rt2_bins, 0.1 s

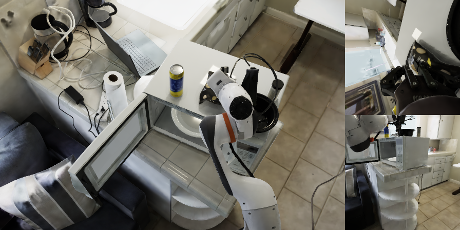R 875 34 375, 77 22 -59, -57 -15 -81, 26. Camera 79 33 1322, 52 13 -84, 24 -97 0

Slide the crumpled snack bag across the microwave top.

0 122 129 128 128 128 125 179
